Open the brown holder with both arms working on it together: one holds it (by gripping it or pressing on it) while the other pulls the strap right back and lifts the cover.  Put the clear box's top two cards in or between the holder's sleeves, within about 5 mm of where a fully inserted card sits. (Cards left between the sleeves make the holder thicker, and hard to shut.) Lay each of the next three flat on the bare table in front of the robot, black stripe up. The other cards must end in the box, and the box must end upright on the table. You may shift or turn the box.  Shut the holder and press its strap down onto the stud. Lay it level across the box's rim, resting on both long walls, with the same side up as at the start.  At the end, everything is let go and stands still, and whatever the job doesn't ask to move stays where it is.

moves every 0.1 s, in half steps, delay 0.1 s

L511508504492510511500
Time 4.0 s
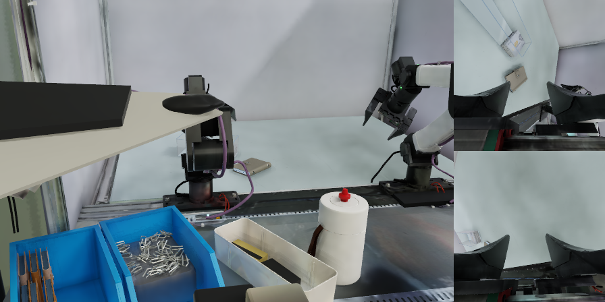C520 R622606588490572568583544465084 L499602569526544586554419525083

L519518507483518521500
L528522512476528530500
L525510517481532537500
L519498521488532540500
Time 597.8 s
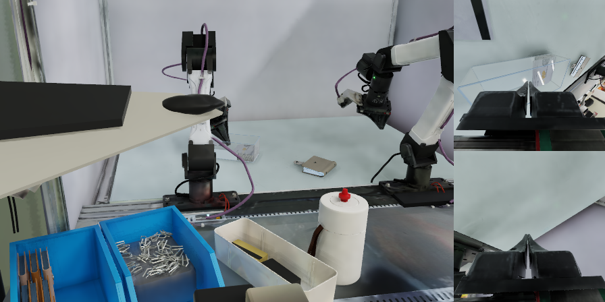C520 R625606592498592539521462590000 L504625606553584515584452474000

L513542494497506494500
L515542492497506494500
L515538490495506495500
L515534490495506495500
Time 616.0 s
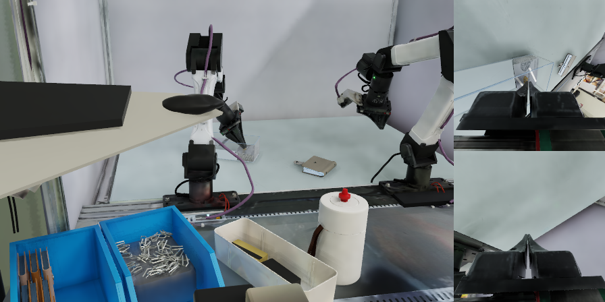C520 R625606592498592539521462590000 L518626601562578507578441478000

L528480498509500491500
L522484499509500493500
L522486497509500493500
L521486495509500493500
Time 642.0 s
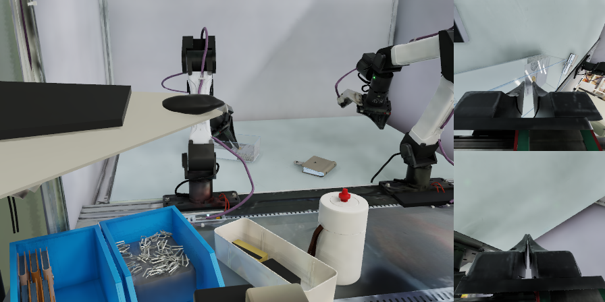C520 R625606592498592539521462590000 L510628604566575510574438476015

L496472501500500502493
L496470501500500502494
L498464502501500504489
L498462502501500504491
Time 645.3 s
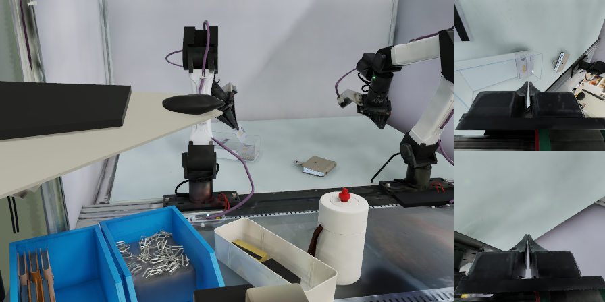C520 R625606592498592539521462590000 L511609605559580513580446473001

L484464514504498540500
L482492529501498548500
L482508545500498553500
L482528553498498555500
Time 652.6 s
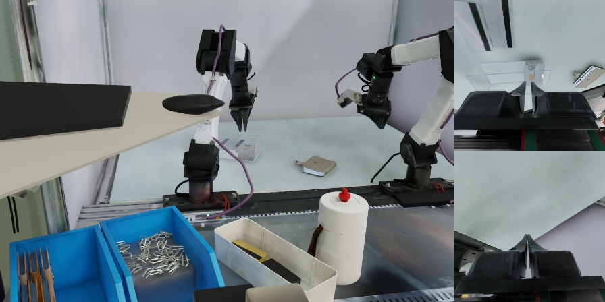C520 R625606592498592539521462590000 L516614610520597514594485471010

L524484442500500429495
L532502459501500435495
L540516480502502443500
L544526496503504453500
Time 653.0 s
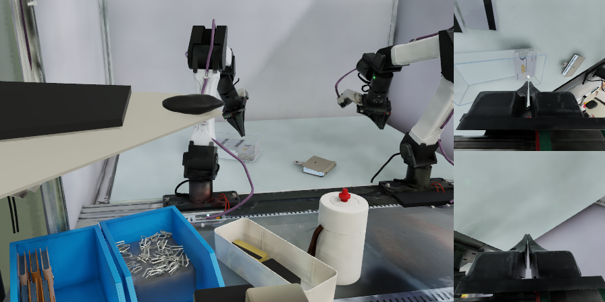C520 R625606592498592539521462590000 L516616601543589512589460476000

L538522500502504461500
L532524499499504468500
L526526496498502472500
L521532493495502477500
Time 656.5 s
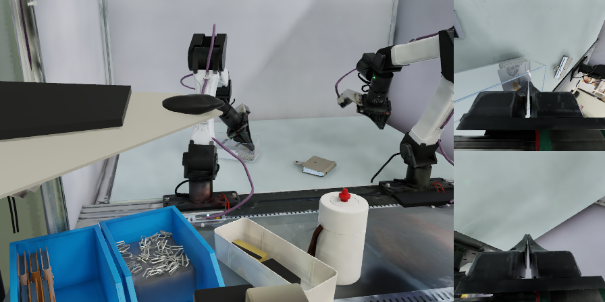C520 R625606592498592539521462590000 L525627600565575510575438477000

L497498505
L497498505
L496498503
L496498503
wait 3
L500496500496494501500
L502496500490488499500
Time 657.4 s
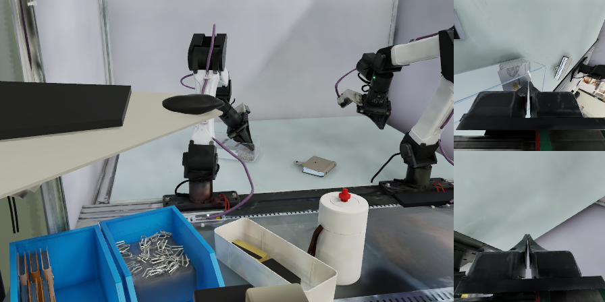C520 R625606592498592539521462590000 L525627600565575510575438477000

L504496499492490499500
L508496497494494499500
L510496497
L510496497
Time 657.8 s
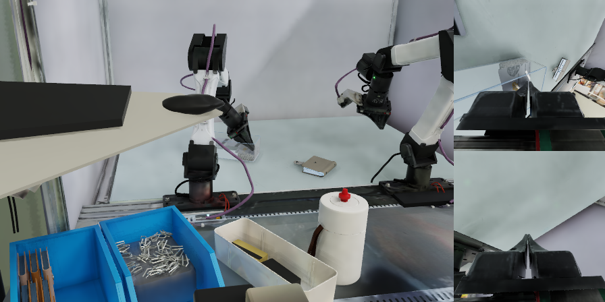C520 R625606592498592539521462590000 L525627600565575510576437482000

L508498497506508501500
L504500499512516502500
L502500500512516502500
L500498500510514503500
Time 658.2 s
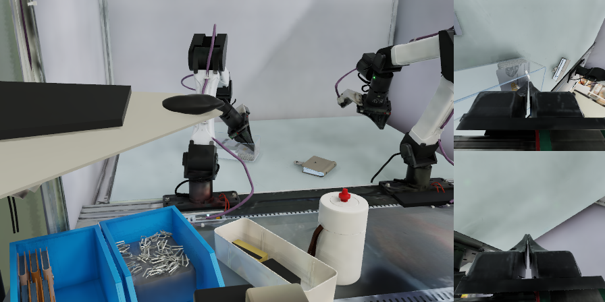C520 R625606592498592539521462590000 L525627600565575510575437480000

L502498500508510501500
L502498500506508501500
L502496500504506501500
L502496500504506501500
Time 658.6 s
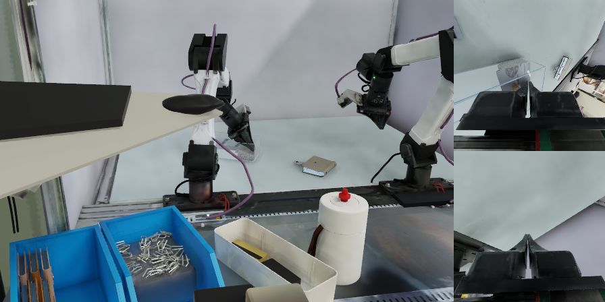C520 R625606592498592539521462590000 L525627600565575510575438477000

L502496500
L502496500
L502496500
L500496500
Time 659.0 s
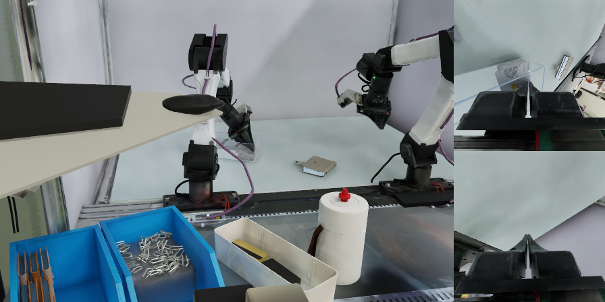C520 R625606592498592539521462590000 L526628600565575509575439474000

L500496502
L500496500
L500496500
L502494500496494499500
L502494500492490499500
L502494502492490499500
L500494502494490499500
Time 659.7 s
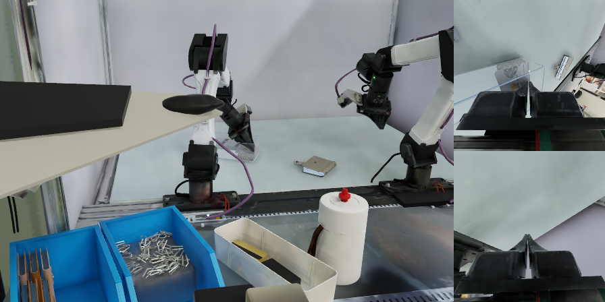C520 R625606592498592539521462590000 L526628599565576509575439475000

L501494504496492499500
L501494504496494499500
L501494504498494498500
L501494504498494498500
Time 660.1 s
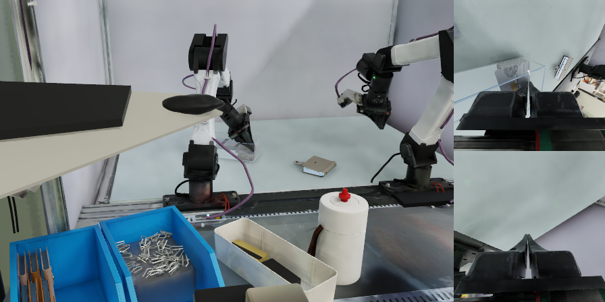C520 R625606592498592539521462590000 L526628599565576509575439477000

L501494506
L499494506
L499494504
L499496506
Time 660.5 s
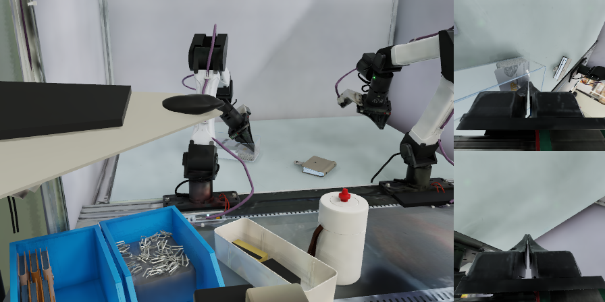C520 R625606592498592539521462590000 L526627599565576509576438480000

L501496504
L501496504
L501498504
L501498504
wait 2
L498502502506506501500
L496502503510512501500
L496502503510512501500
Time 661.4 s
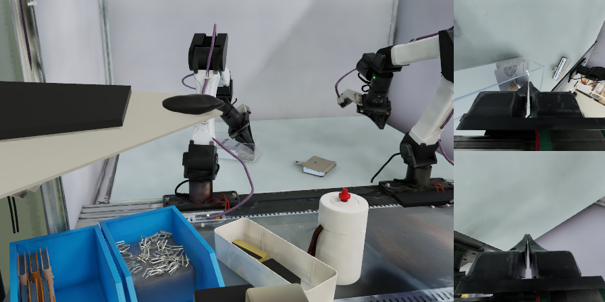C520 R625606592498592539521462590000 L526627599565576509576438479000

L497502505508510501500
L498502500506506501500
L498502500504504499500
L498504498
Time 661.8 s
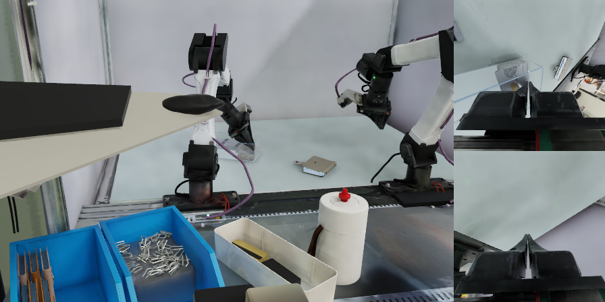C520 R625606592498592539521462590000 L526627600565576510575439475000

L498504498
L499504496
L499504496
L499504496
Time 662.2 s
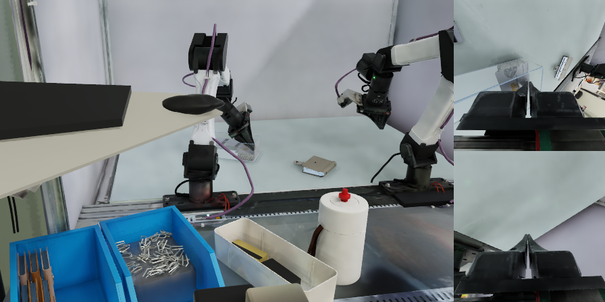C520 R625606592498592539521462590000 L526627600565576510575439474000

L499504496
L499504494
L499504494
L499504494
L499504494
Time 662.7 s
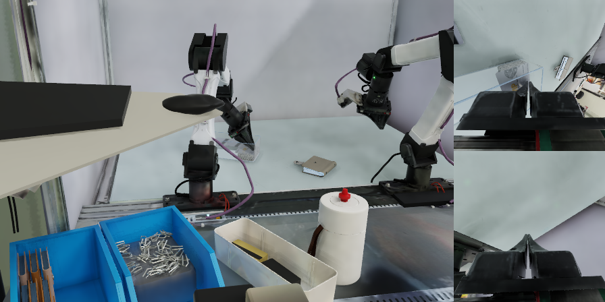C520 R625606592498592539521462590000 L526627600565575510575440473000

L499502496
hold
hold
hold
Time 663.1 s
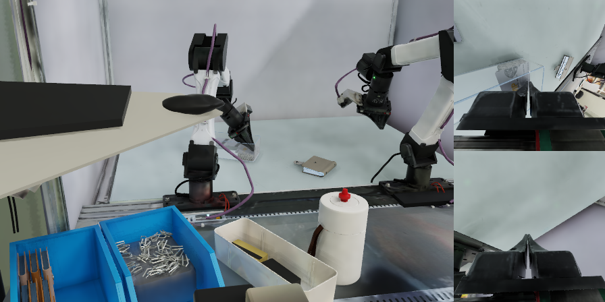C520 R625606592498592539521462590000 L525627600565576510575439473000

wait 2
L498500500
L494500503
L490500503500498500500
L488500504500496500500
L488500504
L486502504498496502500
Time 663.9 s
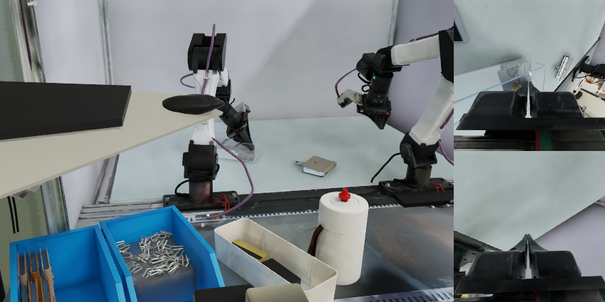C520 R625606592498592539521462590000 L524627600565575511575439474000

L490502503
L494502503
L496502501
hold
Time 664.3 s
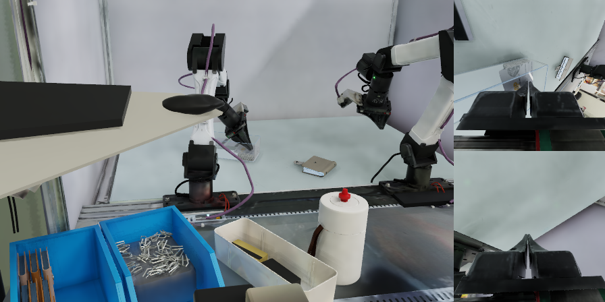C520 R625606592498592539521462590000 L523627601565575512575439475000

hold
L496502501
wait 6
L496500503
L497500505
L499500504
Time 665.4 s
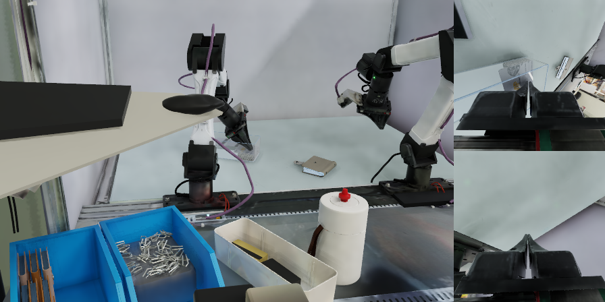C520 R625606592498592539521462590000 L523627600565575511575439476000

L499500504
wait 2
L508500501502502498500
L514500498
L514500496502504498500
L514502498504508499500
L508502499508510499500
L508502499508510499500
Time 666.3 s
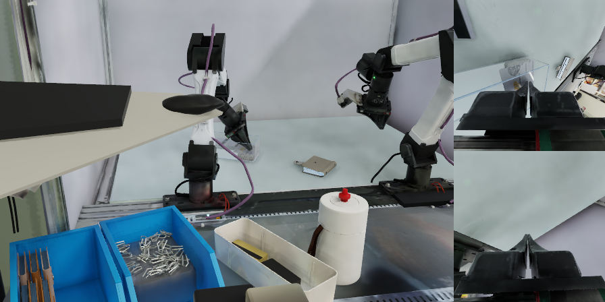C520 R625606592498592539521462590000 L522627601564576511576440476000

L508502499506508499500
L508502499506508499500
L508502499504506499500
L508502499504506499500
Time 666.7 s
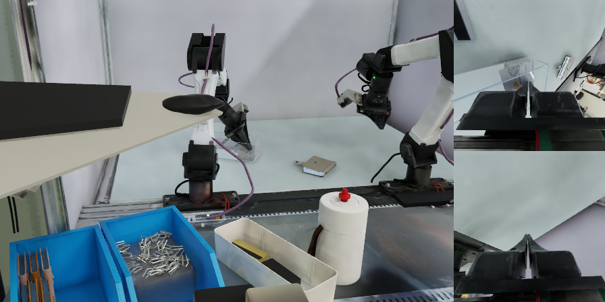C520 R625606592498592539521462590000 L522627601564576511576440473000

L508502499
L508502499
L506502499
hold
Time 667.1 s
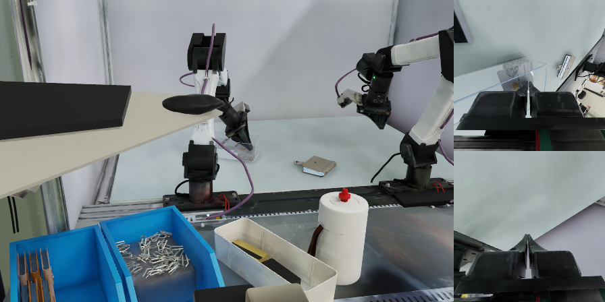C520 R625606592498592539521462590000 L523627601564576511575441470000

hold
hold
L496502499
L498502498
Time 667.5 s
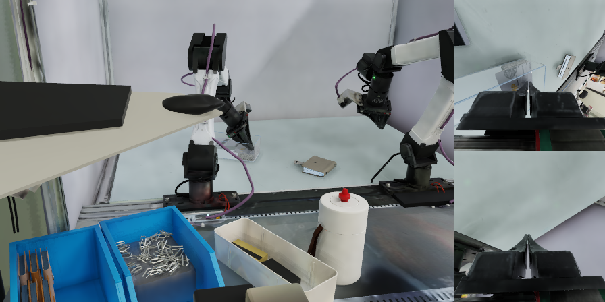C520 R625606592498592539521462590000 L524627601564576511575441469000

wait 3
L499502496
L499502496
L503502495
L505502495
L503502495500504500500
L502502498504506499500
L500502498504506499500
L500502498502506500500
hold
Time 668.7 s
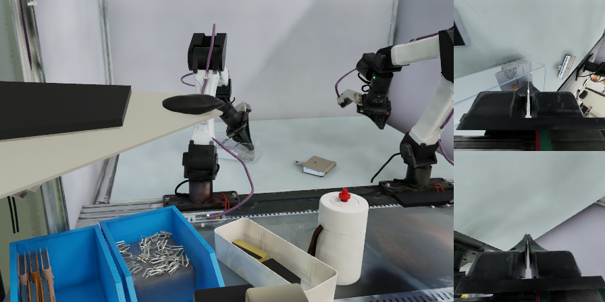C520 R625606592498592539521462590000 L524627601564576511575441469000

hold
hold
hold
hold
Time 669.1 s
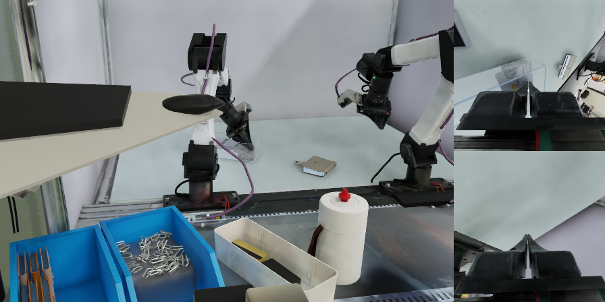C520 R625606592498592539521462590000 L524627601564576511574441468000

hold
hold
hold
hold
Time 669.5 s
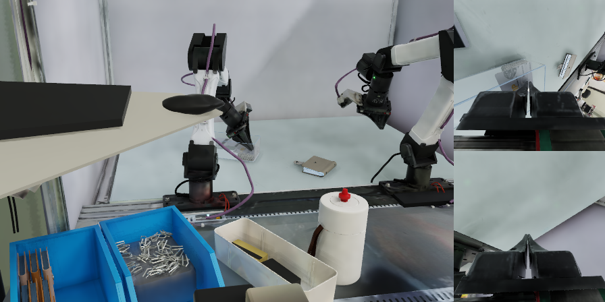C520 R625606592498592539521462590000 L524627601565575511574442466000

L498502498
L494502501498496500500
L490502503
L489500506
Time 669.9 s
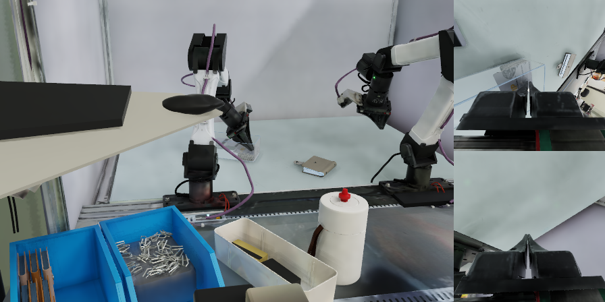C520 R625606592498592539521462590000 L524627600565575510573441467000

L487500506500494502500
L485500508500494502500
L485500508
L487500508
L489500508
L491500507
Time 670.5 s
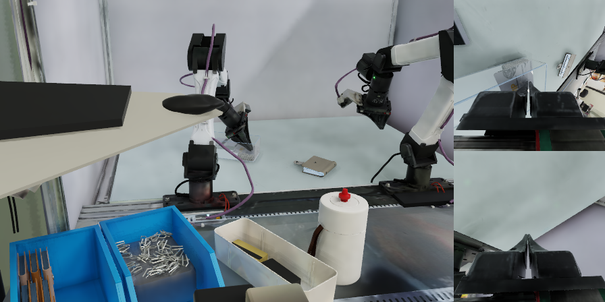C520 R625606592498592539521462590000 L523627601565575510573440468000

L491502507
L493500505
L495500505
L497500505
L497500505
L497500505
L497500505
L497500505
L497500505
L497500505
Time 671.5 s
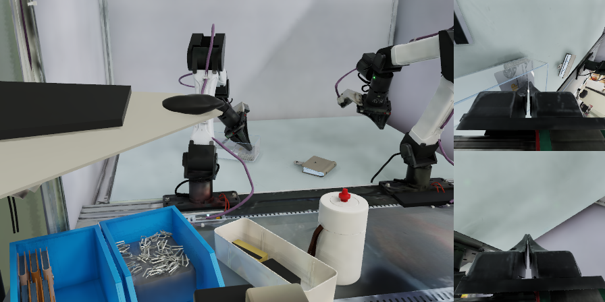C520 R625606592498592539521462590000 L522627601565575511574440469000

L499500504
L499500504
hold
hold
hold
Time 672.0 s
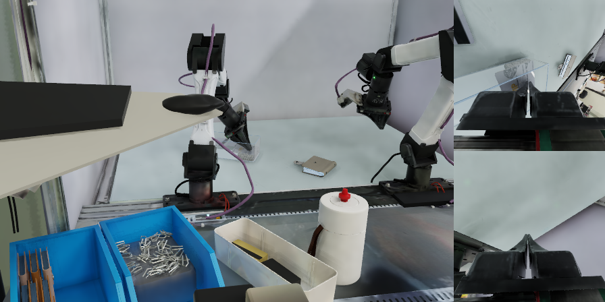C520 R625606592498592539521462590000 L522627601565575511574441469000

hold
L498502502506504501500
L496502503508508501500
L502502500508510501500
L508502497508512501500
L514502496508512501500
L517502493506512501500
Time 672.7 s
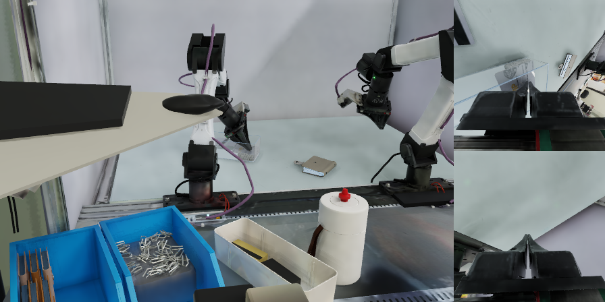C520 R625606592498592539521462590000 L522627601565575511574441468000

L521502491506512501500
L523502491506514501500
L521502491506512501500
L519500489504510499500
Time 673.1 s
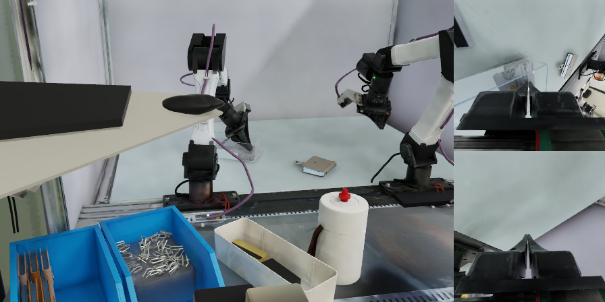C520 R625606592498592539521462590000 L523628601564576511574442466000

L517500489504510497500
L517500489504510497500
L517500489504510497500
L517500489502508498500
L517500489502508498500
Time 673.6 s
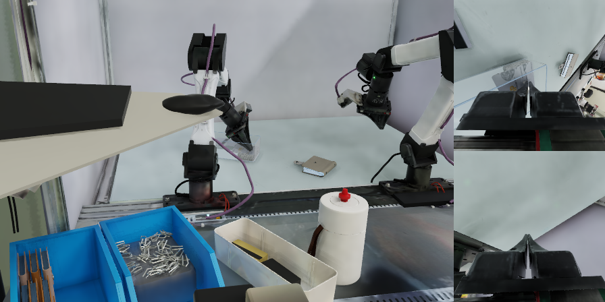C520 R625606592498592539521462590000 L523628601564576511574443464000

L513500490502506498500
L507500491
L503502492
L501502492
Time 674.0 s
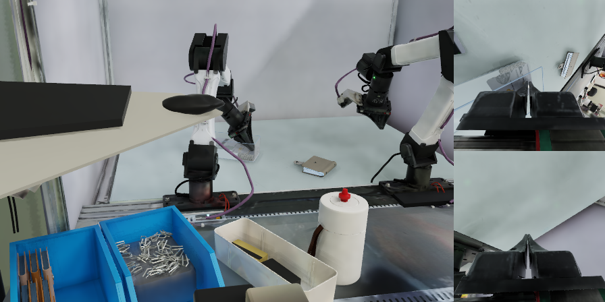C520 R625606592498592539521462590000 L525627601564576510573444461000

L501502492
L501502492
L499502492
L499502492
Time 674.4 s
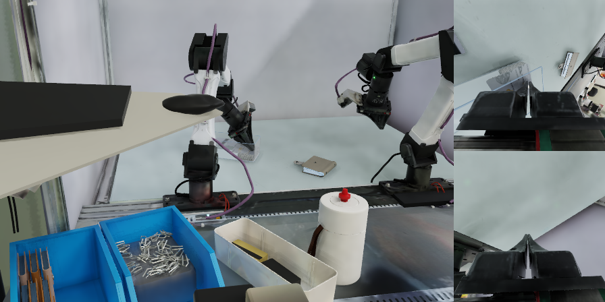C520 R625606592498592539521462590000 L525627601565575511572444460000

L499502492
L499502494
L497502494
L497502496
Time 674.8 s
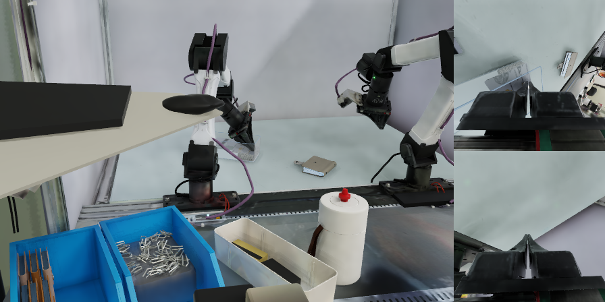C520 R625606592498592539521462590000 L526627601566575510572443460000

L497502496
L497500496
L497502496
L497502496
L497502496
L497502496
L497502496
hold
L496498499492492501500
L496494499486486500500
L494492501482480499500
L497488507482476499500
L483484519490480497500
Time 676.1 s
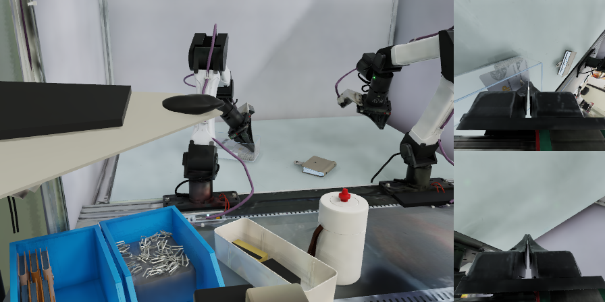C520 R625606592498592539521462590000 L525628598565576507574440468000

L468482531497486496500
L459486538504490497500
L462490544508496497500
L480498539510500497500
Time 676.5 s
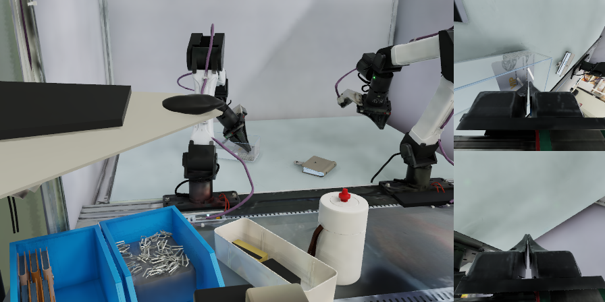C520 R625606592498592539521462590000 L520627597564577507576439479000

L493504533512504496500
L504502530514504496500
L510502529514504498500
L516502526514502498500
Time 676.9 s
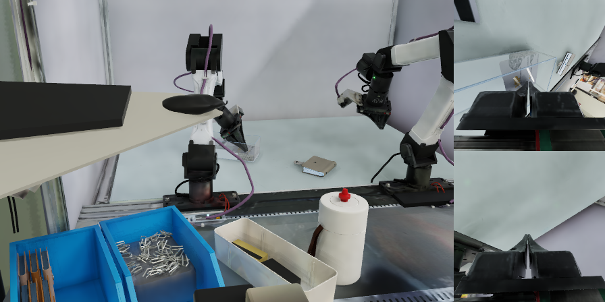C520 R625606592498592539521462590000 L519627598564577506576438480000

L522502525514502498500
L520502525514502498500
L524502523514502498500
L528502522514502498500
L522502523514502498500
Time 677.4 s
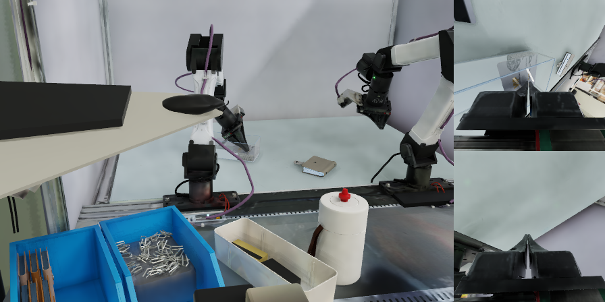C520 R625606592498592539521462590000 L520628598564576506576438480000

L514498526514500498500
L510498527514500498500
L508496527514500498500
L508496527514500498500
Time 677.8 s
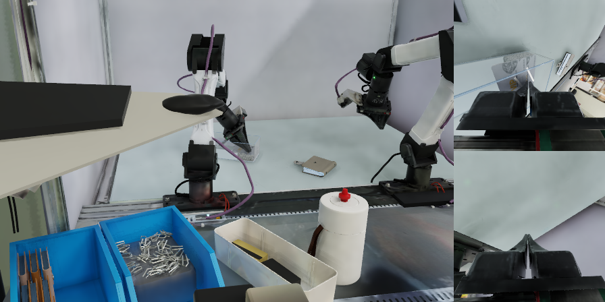C520 R625606592498592539521462590000 L521628597564576505576438480000

L508496527514500498500
L508496527514500498500
L508496525514500498500
L505498521512500498500
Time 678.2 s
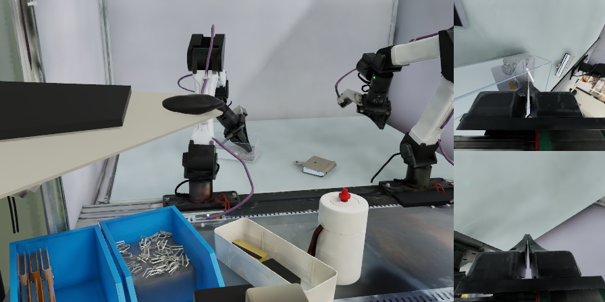C520 R625606592498592539521462590000 L522628598565576507575438479000

L500498516508500499500
L499500508
hold
hold
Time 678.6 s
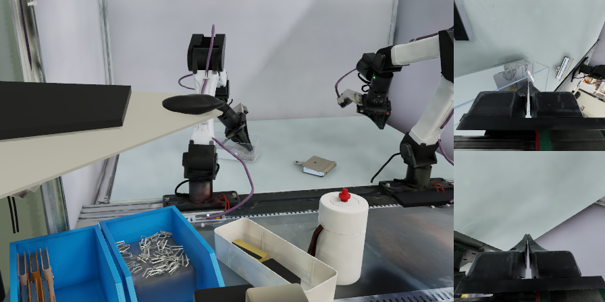C520 R625606592498592539521462590000 L523628601565575511575438476000

L497500494
L497500494
L497500494
L497500494
L497500492
L499500492
L499500492
L501494494
